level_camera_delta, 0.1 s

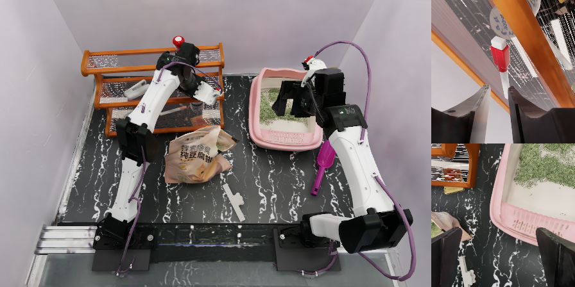R 227 663 523, -27 58 77, 96 21 18, 87. L -109 775 703, 16 89 42, -48 44 -76, 22. Camera 963, 0 86 50, 100 0 0

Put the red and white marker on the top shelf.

R500500500500500500500 L499505501499502502501
